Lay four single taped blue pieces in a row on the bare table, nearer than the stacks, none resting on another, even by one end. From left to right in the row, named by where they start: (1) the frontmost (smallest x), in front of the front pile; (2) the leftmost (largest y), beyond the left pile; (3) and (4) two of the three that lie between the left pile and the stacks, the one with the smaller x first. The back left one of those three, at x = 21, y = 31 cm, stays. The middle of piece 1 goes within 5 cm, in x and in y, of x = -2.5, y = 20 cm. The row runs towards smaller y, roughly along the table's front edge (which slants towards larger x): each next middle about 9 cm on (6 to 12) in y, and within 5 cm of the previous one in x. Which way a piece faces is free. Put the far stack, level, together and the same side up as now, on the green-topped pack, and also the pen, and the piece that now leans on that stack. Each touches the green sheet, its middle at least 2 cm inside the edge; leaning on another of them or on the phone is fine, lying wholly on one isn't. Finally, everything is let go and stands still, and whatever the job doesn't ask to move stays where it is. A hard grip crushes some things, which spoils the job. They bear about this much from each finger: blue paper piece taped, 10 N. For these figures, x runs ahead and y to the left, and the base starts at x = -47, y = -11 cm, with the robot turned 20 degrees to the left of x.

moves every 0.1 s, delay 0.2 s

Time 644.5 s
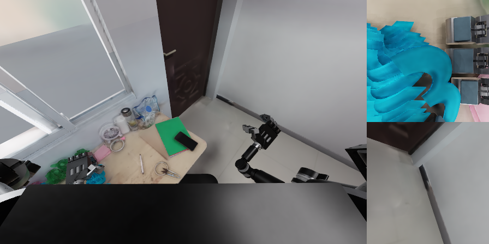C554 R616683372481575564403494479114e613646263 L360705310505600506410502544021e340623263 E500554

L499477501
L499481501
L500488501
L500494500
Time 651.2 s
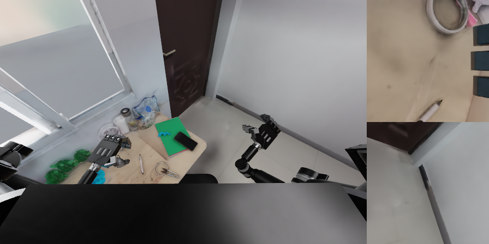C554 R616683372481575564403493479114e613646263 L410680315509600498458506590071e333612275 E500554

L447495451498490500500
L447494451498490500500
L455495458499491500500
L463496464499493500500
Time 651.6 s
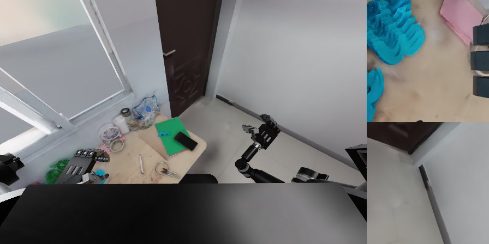C554 R616683372481575564403493479114e613646263 L384677291511599498443508582071e328609265 E500554

L475497476499495500500
L485499486e496496487
L494500494e497496491
L498500498
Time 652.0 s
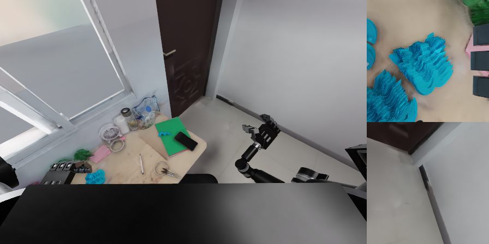C554 R616683372481575564403493479114e613646263 L373676280511599497437509577071e326608260 E500554

hold
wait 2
L501506499498497500500
L501512498496495501500
L503525497492492504500
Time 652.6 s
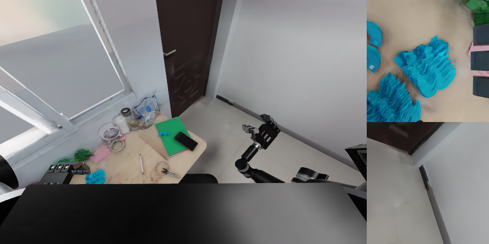C554 R616683372481575564403493479114e613646263 L372676279511599496436510576071e327608257 E500554

L504535497488488506500
L505533497489489504500
L504529497492491503500
L502523498495495502500
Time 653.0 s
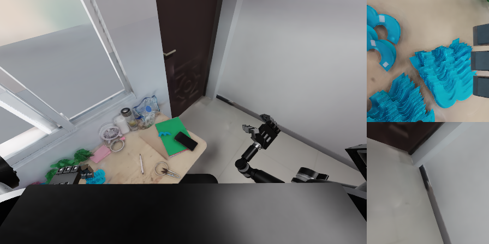C554 R616683372481575564403493479114e613646263 L373687278506599485426514566071e329612255 E500554

L501518500497498501500
L500515500
L500512500e503503492
L499507504e500500496
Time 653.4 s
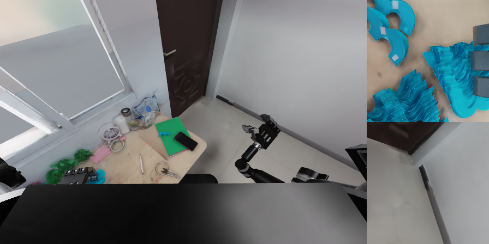C554 R616683372481575564403493479114e613646263 L374697277504598479421516559071e333617254 E500554

L499502507
L498501511
L496501514
L497500512
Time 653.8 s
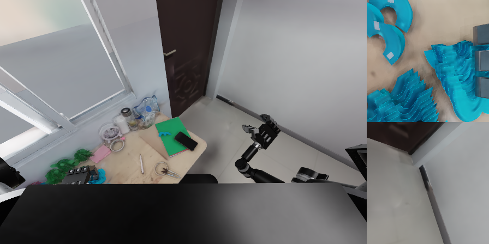C554 R616683372481575564403493479114e613646263 L373698279505598478421517559071e333617254 E500554

L497500510
L498495506
L500488502
L499476501504503498540
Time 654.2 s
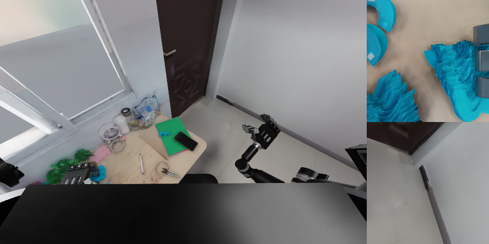C554 R616683372481575564403493479114e613646263 L372698284505598478421517559071e331614257 E500554

L498466502507507497540
L496461503511511496514
L495458504514514494500
L496470502510510496500
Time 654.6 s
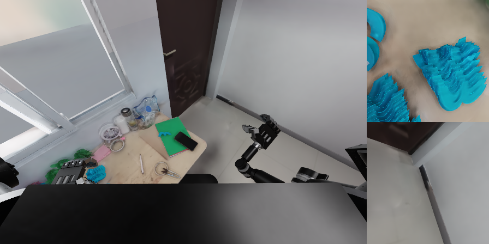C554 R616683372481575564403493479114e613646263 L371687285507599486426514566113e328610259 E500554

L498483501506506498500
L499492500503503499500
hold
hold
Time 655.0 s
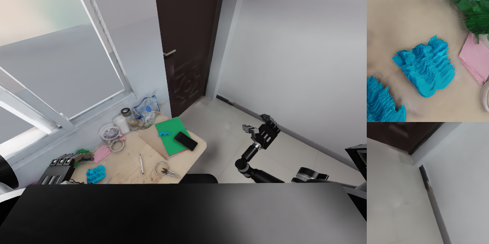C554 R616683372481575564403493479114e613646263 L370675286511599498436509576114e324604261 E500554

hold
L496506501500499500500
L493511501500498500500
L485522502499495500500
L479532502499492500500
